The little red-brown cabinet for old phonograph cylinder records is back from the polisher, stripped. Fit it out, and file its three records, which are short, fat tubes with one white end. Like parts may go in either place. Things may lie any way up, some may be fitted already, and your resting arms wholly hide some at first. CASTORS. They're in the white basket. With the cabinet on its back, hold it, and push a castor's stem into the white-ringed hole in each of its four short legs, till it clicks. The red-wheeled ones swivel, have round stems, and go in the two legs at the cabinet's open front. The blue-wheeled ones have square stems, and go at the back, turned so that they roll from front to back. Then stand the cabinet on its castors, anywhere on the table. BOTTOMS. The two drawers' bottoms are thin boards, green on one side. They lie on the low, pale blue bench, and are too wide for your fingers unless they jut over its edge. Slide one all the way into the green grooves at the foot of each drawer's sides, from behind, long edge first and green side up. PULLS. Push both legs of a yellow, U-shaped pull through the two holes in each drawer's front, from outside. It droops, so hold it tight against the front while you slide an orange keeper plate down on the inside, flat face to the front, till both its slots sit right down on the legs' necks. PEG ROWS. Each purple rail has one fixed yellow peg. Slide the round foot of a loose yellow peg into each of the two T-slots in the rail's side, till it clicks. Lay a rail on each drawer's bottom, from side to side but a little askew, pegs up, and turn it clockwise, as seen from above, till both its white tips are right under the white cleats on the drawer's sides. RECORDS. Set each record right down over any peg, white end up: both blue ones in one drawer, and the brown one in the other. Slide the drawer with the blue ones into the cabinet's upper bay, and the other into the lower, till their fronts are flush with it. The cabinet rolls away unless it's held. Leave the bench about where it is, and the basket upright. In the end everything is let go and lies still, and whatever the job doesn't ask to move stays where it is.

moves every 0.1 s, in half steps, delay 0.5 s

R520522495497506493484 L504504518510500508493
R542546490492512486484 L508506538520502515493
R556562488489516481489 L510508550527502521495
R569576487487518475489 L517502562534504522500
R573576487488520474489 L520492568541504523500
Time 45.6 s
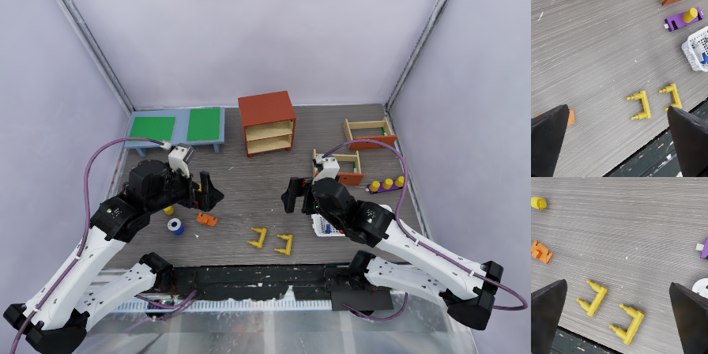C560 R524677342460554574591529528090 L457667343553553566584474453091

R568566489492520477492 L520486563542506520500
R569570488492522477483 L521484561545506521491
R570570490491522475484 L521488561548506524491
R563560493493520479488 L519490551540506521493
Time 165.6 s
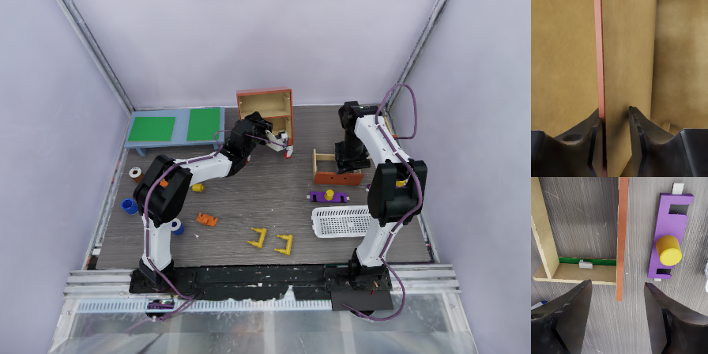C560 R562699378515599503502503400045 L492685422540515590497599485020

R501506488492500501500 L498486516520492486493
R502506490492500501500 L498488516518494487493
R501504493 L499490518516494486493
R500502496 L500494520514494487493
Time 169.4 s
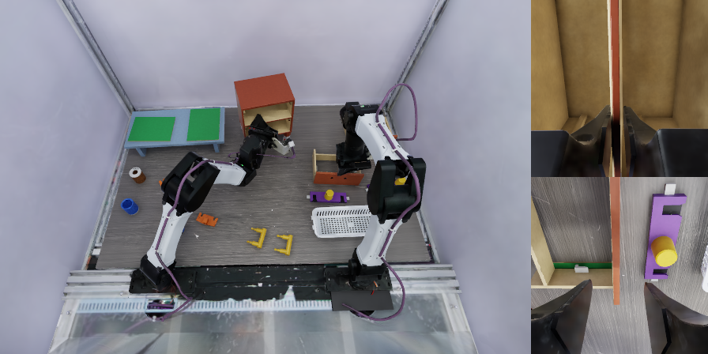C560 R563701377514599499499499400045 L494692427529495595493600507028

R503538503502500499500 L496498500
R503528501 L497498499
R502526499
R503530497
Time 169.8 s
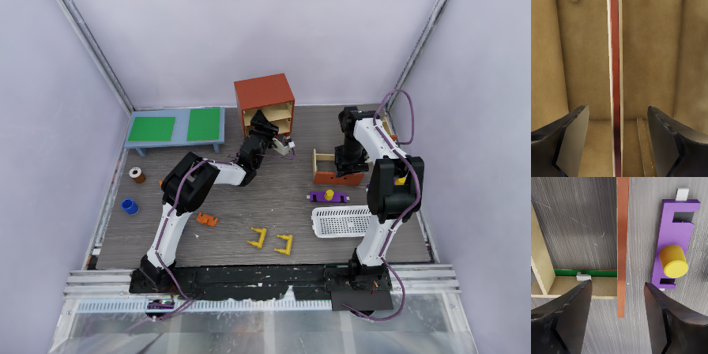C560 R563706378514599501500501400045 L495692426530495595493599508055

R503532492
R504532489496500500500
R504532489493500499500
R503532488493500499500 L502496499
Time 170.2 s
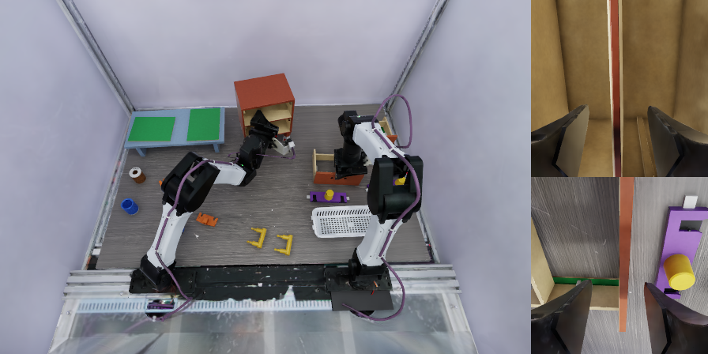C560 R563710379514599503500503400045 L494692427530495595493599507055

R503530488493500499500 L502496499
R503524488493500499500 L500494500
R502520490 L500494500
R503518492 L500494500
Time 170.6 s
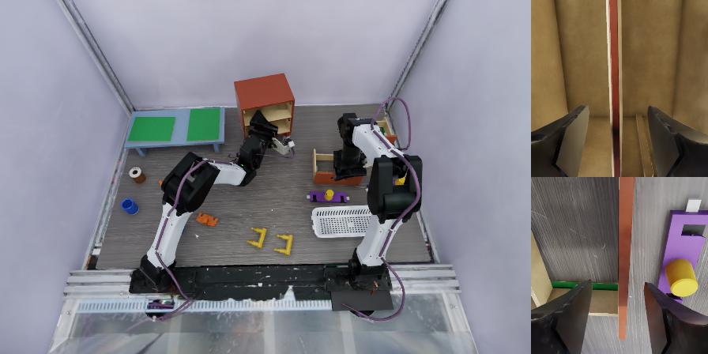C560 R563712379514599503500503400045 L494692427529495596493600507055

R503516492 L502494499
R503516492 L500494500
R503514492 L500494500
R503510492 L500494500
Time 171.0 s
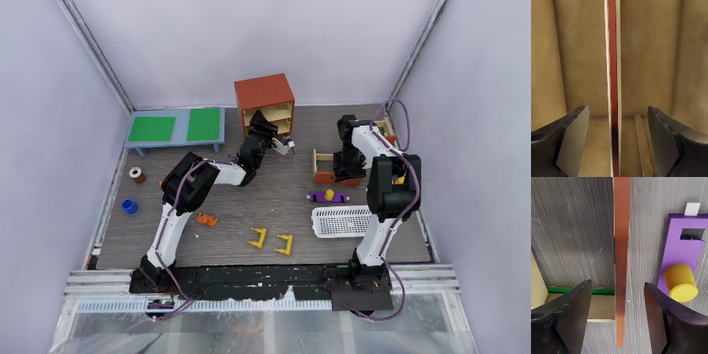C560 R563714378514599502500502400045 L494692427529496596493600507055

R503506497 L500494500
L500494500
L500494500
L500494500
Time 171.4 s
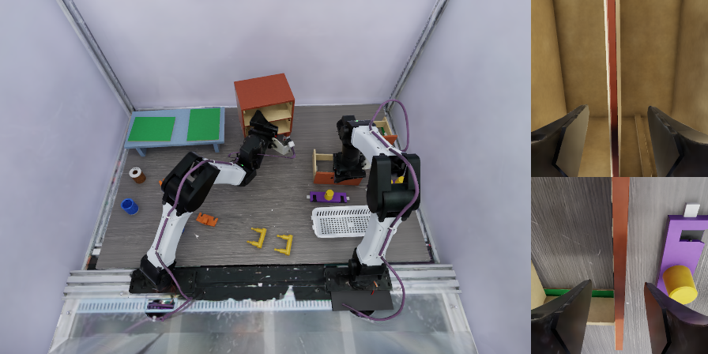C560 R563715378514599501500501400045 L494692427529496596493600507055

L500496500
L500496500
L500494500
R500498500500500500460 L500496500
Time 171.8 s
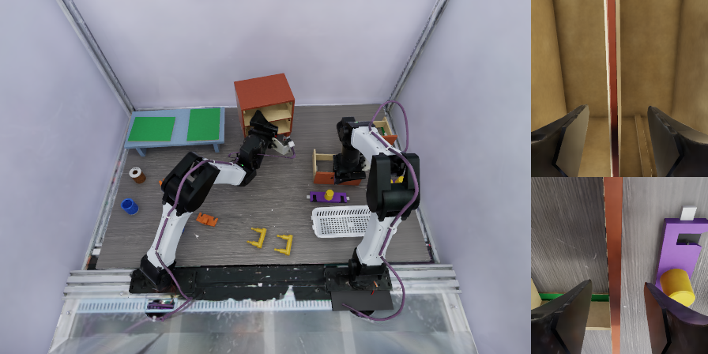C560 R563716377514599500500500400045 L494692427529496596493600507055

R500498500500500500460 L500496500
R500500500500500500467 L500496500
R500498500500500500493 L500496500
R500498500500500500493 L500496500
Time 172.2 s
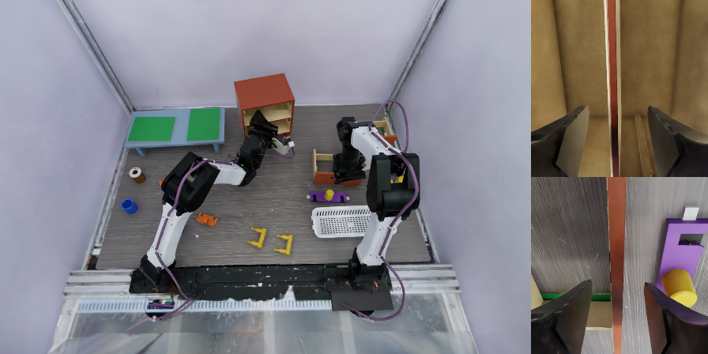C560 R563716378514599500500500400045 L494692427529496596493600507055

R500500500500500500493 L500496500
L504494485504500500500
L506492471
L507490457507500501500
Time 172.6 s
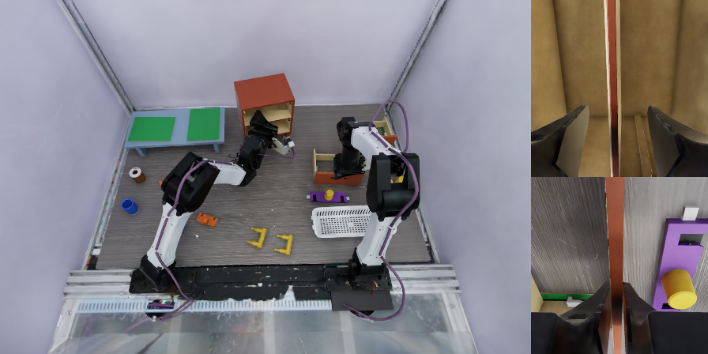C560 R563716378514599500500500400008 L494692427529496596493600507055

L510492445507500501500
L510494440507498501500
L509498441505498502500
L505500434
L502498431503496501500
L501496434503494501500
L502496442503496501500
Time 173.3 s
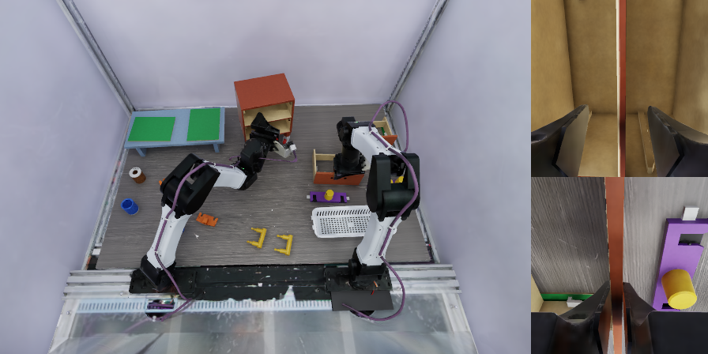C560 R563716378514599500500500400008 L496691422529494595494599508055

L501502453
L496510462500498504500
L495512469498498505500
L496512471499500507500
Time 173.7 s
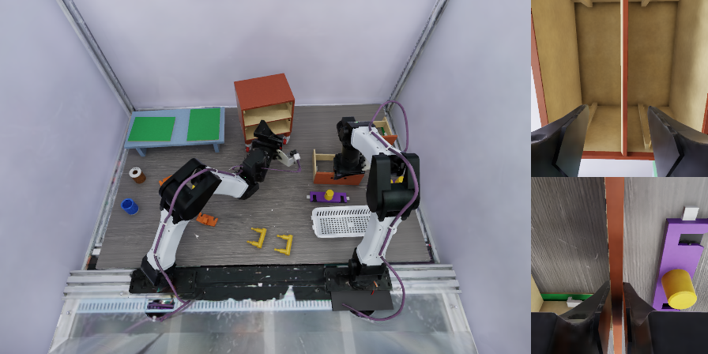C560 R563716378514599500500500400008 L498690412530493595494599509055

L498510472
L501514473499500507500
L501516473499500507500
L498516477
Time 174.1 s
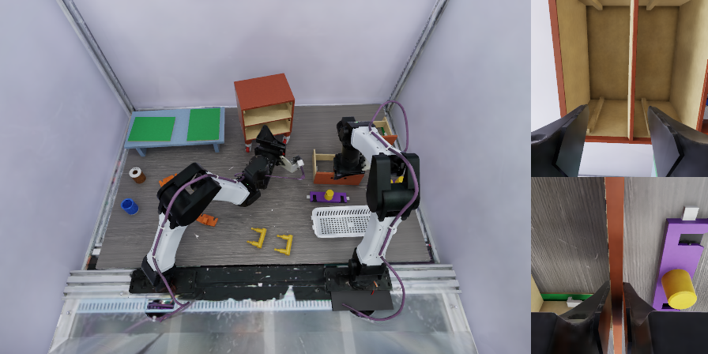C560 R563716378514599500500500400008 L500688406529492595495599509055

L494514483
L492512488
L494512492
L494514492
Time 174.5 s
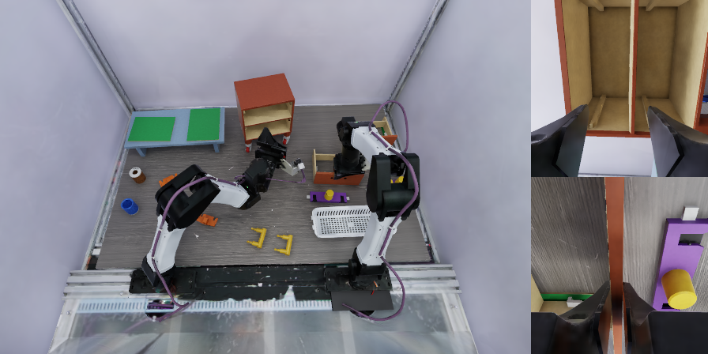C560 R563716378514599500500500400008 L501688403530493595495599509055

L494514492
L495512494
L498508495
hold
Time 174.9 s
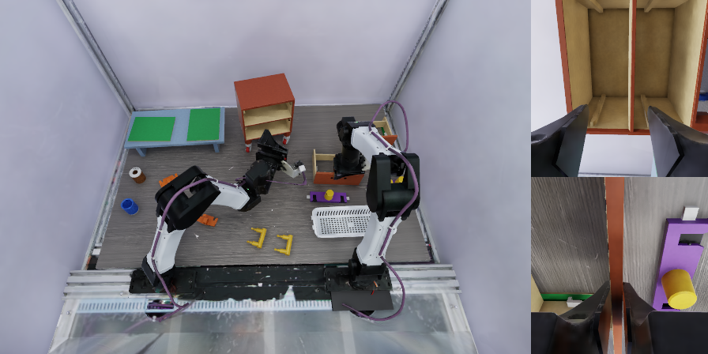C560 R563716378514599500500500400008 L501688401530493595494599509055

hold
hold
hold
hold
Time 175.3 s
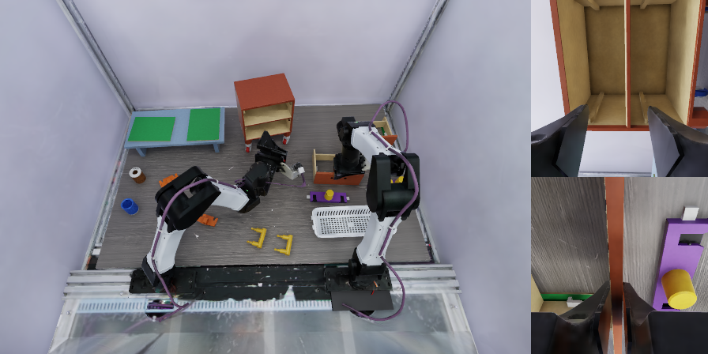C560 R563716378514599500500500400008 L500690400530494595492599509055

hold
hold
hold
hold
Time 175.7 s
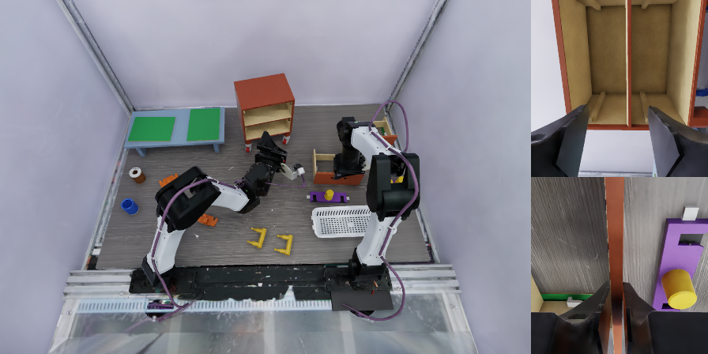C560 R563716378514599500500500400008 L500689400530494595492599509055

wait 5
L471506504493496490500
L442512507486492480500
L425510510483488472500
L410498514481484463500
L401494519480482456500
L416502514481486463500
L415512512477484464500
L415518510475484463500
L423520509474486468500
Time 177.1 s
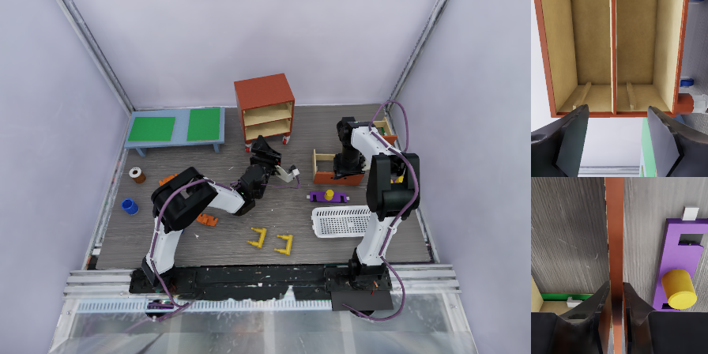C560 R563716378514599500500500400008 L495693399527498596497600503055

L415516510474484466500
L415518510473486464500
L426522505475488470500
L421526505472488467500
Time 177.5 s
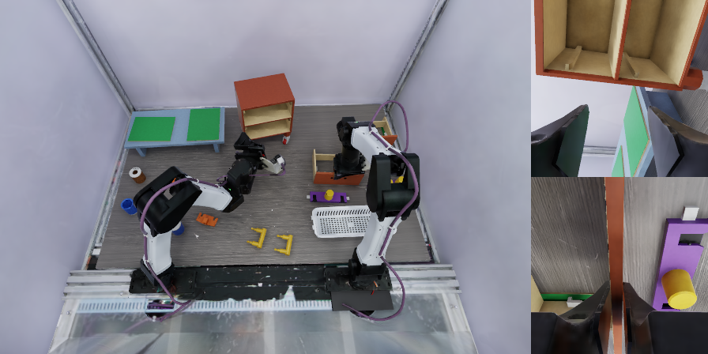C560 R563716378514599500500500400008 L482691401519501598515599496055

L420528503471488465500
L431528503473490469500
L424526506472486467500
L423528509473486464500
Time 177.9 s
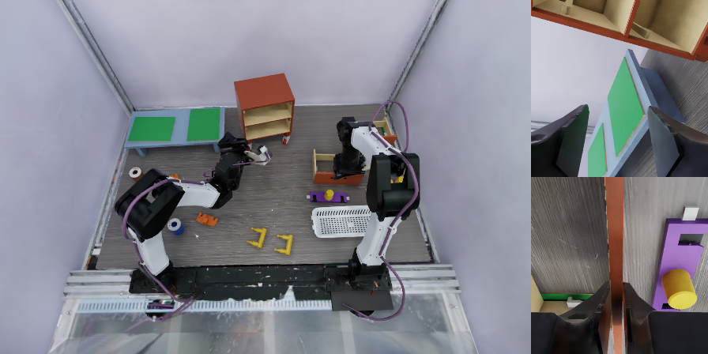C560 R563716378514599500500500400008 L468690402510508599532594489055

L433530508474488468500
L428522515475486465500
L430516521476486462500
L442510522481488467500
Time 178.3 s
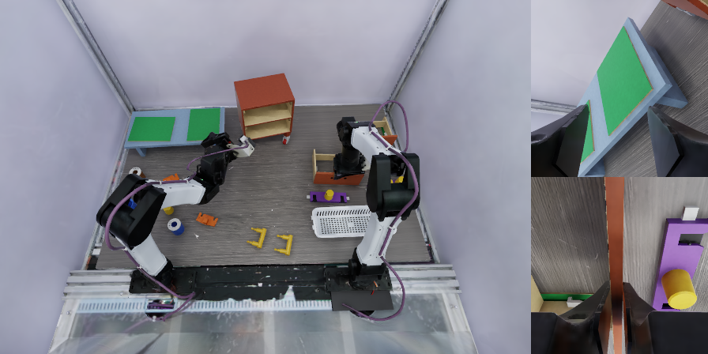C560 R563716378514599500500500400008 L456690403504516599547587484055

L437496535484486464500
L440490542484486461500
L446488542485488463500
L440492547484488464500
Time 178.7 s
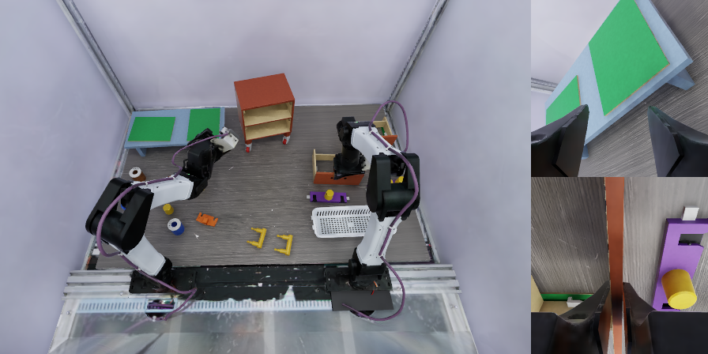C560 R563716378514599500500500400008 L444694405498526596560577480055

L443506548480490465500
L443516548478490466500
L438520552476488467500
L437524550475488465500
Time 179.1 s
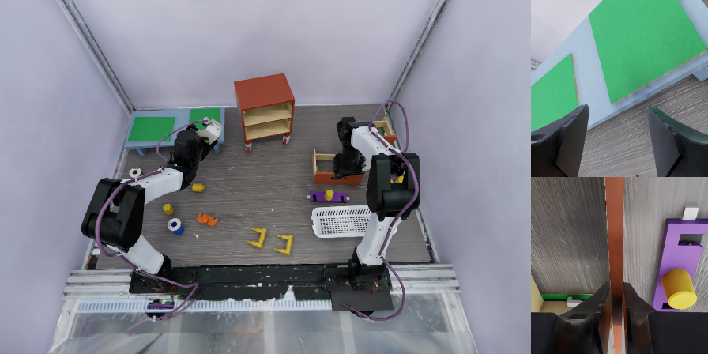C560 R563716378514599500500500400008 L432694409494534594573566481055

L442518551476490467500
L435516551477490464500
L435516549477490464500
L438518548478490466500
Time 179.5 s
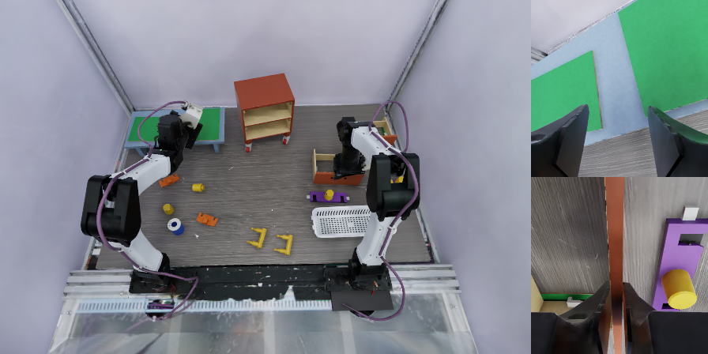C560 R563716378514599500500500400008 L421691417492539592583553485055

L436520547477488464500
L437522546477490464500
L439520545477490464500
L458522528481494472500
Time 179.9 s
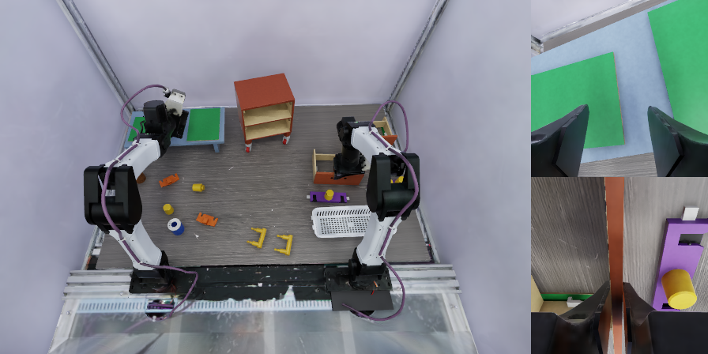C560 R563716378514599500500500400008 L410690425491546588591540488055

L467522519480496476500
L475522513482498480500
L472514521486498480500
L467516519488496483500
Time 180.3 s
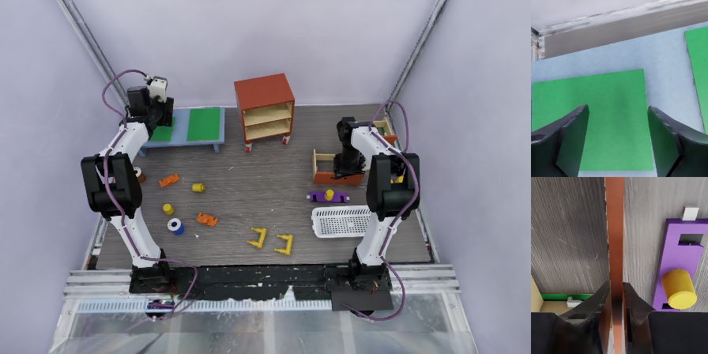C560 R563716378514599500500500400008 L399689435492552585596527493055

L468520512488496483500
L474520512489498485500
L480518509490498487500
L480516509491498489500
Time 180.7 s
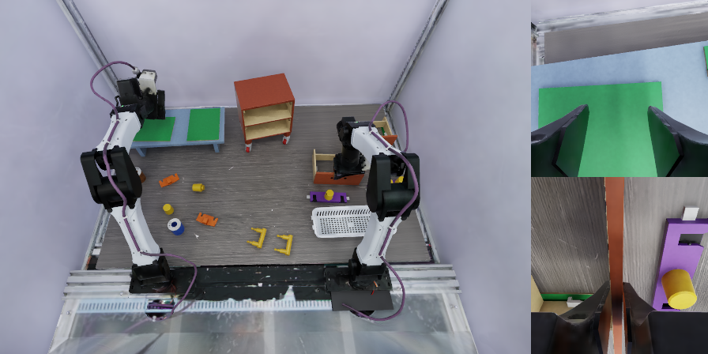C560 R563716378514599500500500400008 L393689440494557582598518495055

L480516509491498489500
L478514510492498488500
L481516506493498490500
L485520500493500490500
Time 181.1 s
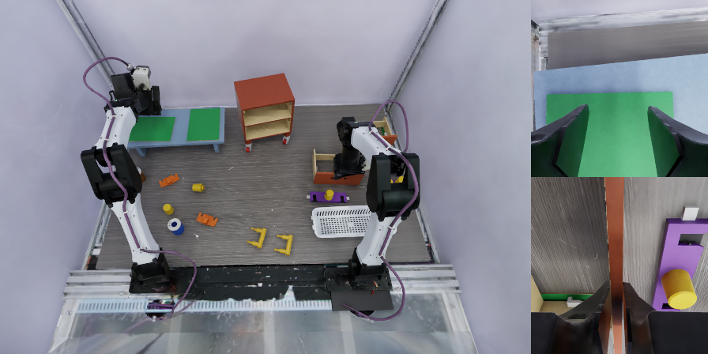C560 R563716378514599500500500400008 L389689443495559580599513497055

L488518499494500492500
L491516500495500494500
L489514500495500494500
L489514500495500494500
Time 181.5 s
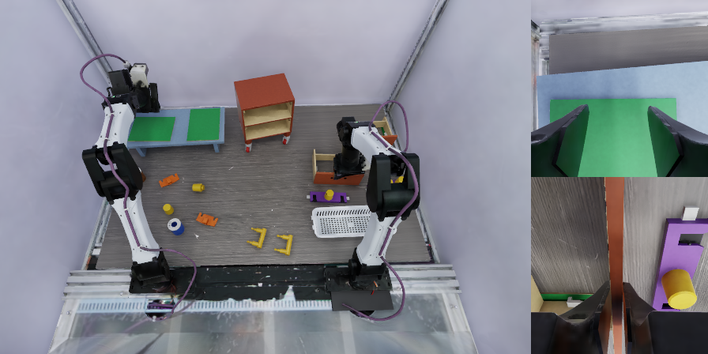C560 R563716378514599500500500400008 L388688445495560579599511498055

L489514500496500495500
L493512499
L499506498
L504498500
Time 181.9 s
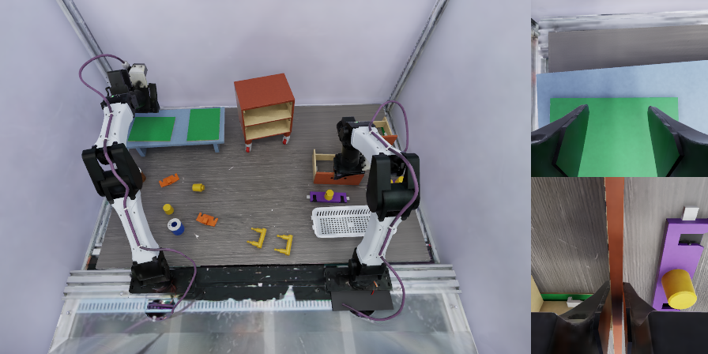C560 R563716378514599500500500400008 L387689444496561579599510498055

L503492503
L503492503
L503492503
L503496501
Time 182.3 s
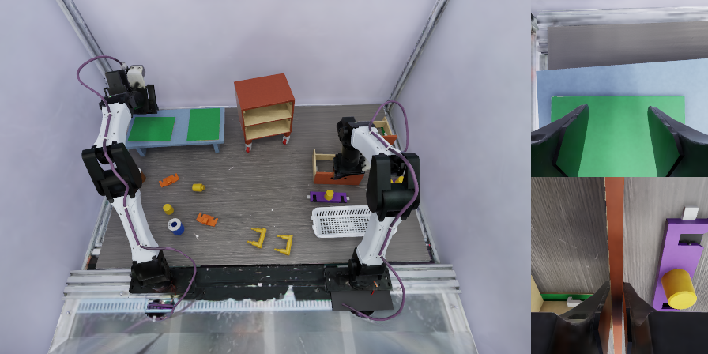C560 R563716378514599500500500400008 L385691444497564577600508498055

hold
hold
hold
hold
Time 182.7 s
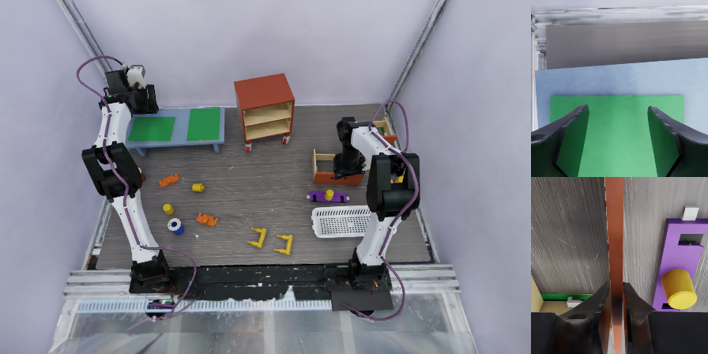C560 R563716378514599500500500400008 L385691444497564577600507498055

hold
L504514514
L507528525
L504544538
L502556548
L502558543
L501548537
L501534526
L498524521505500502500
L497522517507500501500
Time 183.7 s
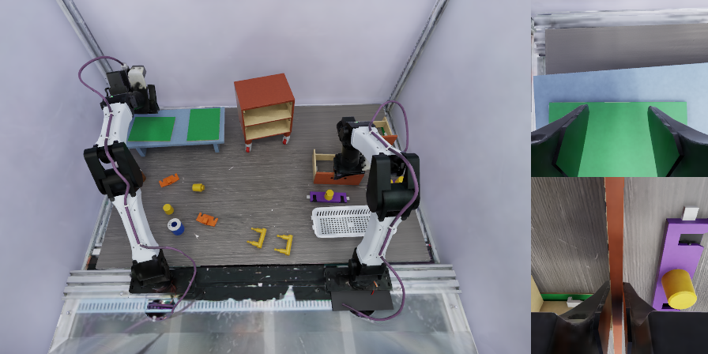C560 R563716378514599500500500400008 L385694447497563577600507498055

L499532513
L501538506
L503538501
L503530501
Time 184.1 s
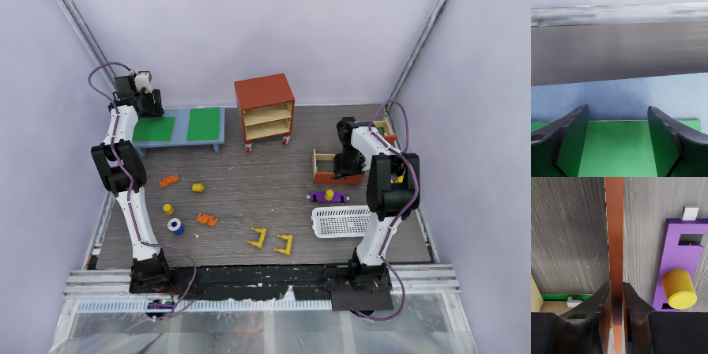C560 R563716378514599500500500400008 L386703451498565576600506497055

L501526502
L500528489
L499530478
L499528470496498500500
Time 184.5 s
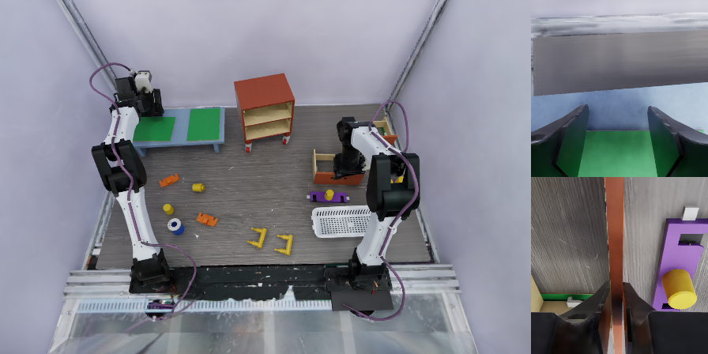C560 R563716378514599500500500400008 L385703452498562578600507497055

L501512464
L504514454493500499500
L503514448490500498500
L504514446488500499500
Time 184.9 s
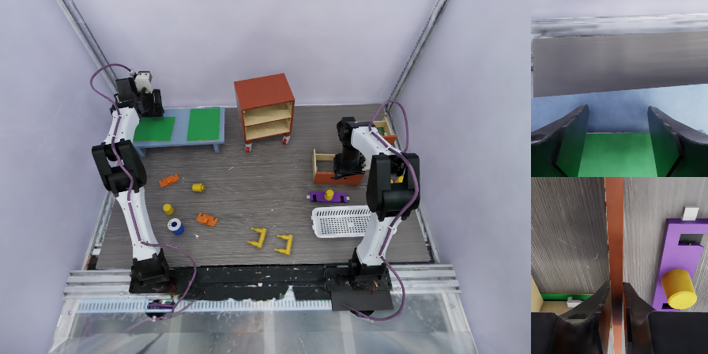C560 R563716378514599500500500400008 L385704452498561579600507497055

L501514445488500499500
L499516445488500499500
L498516442488500499500
L498518442488500499500
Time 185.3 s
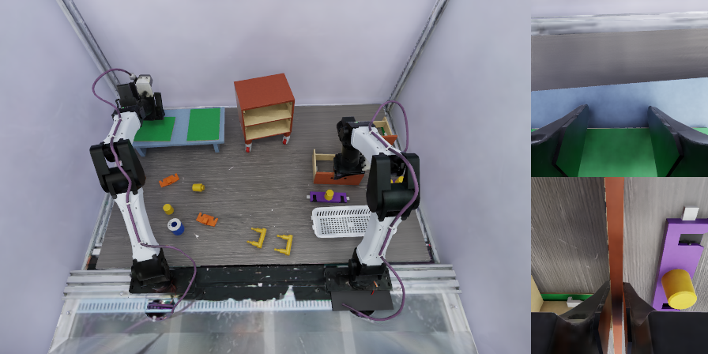C560 R563716378514599500500500400008 L386705450497559581600508498055

L495518441487500499500
L494520439487498499500
L492520440487498499500
L492510444487498499500
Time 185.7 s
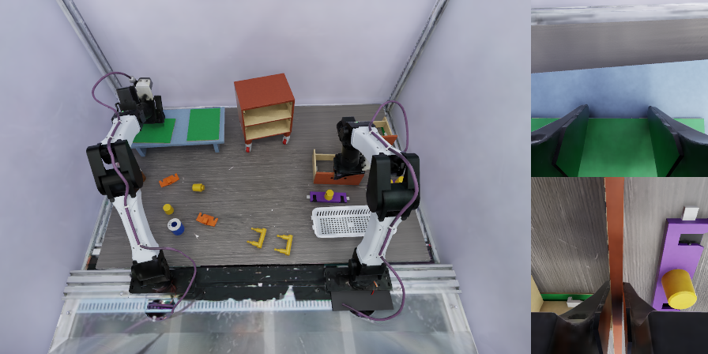C560 R563716378514599500500500400008 L387704446497559581600508498055

L491498451487498499500
L489480461487500499500
L490462467487500499500
L489444472489500500500
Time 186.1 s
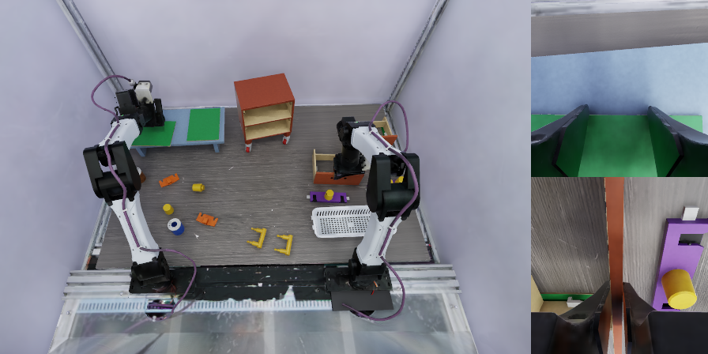C560 R563716378514599500500500400008 L388704442498558581600508497055

L491424480494500501500
L489430485
L488440488
L490454487
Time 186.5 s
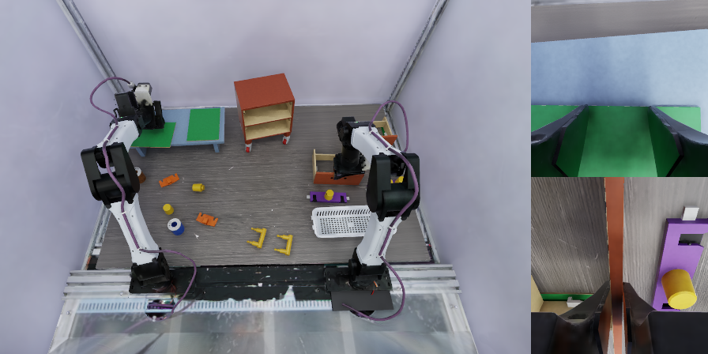C560 R563716378514599500500500400008 L388704439498560580600507497055

L488456488
L488452492506500504500
L487452495506500504500
L488452497507500506500
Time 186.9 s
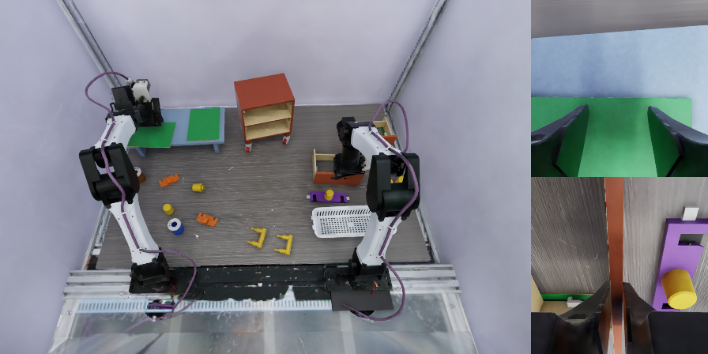C560 R563716378514599500500500400008 L388700438499564577600506497055

L491460500506500504500
L497478499
hold
L502514499
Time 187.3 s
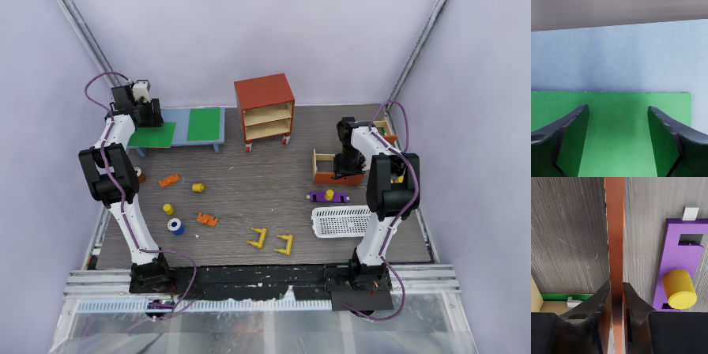C560 R563716378514599500500500400008 L388700437499566575600505497055

L502518499
L500516500
L501514502
L501514502
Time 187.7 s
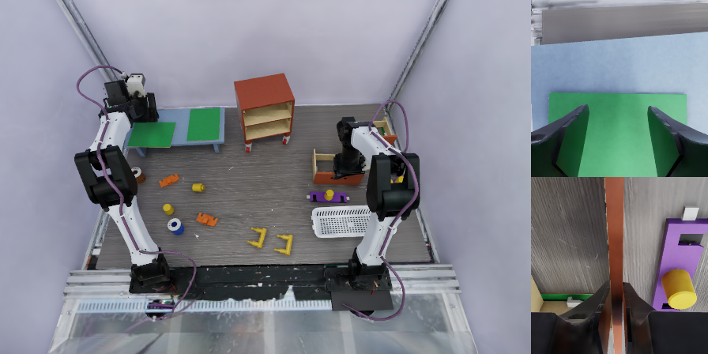C560 R563716378514599500500500400008 L387692436497562578600507497055

L501514502
L501514502
L501514502
L501514502
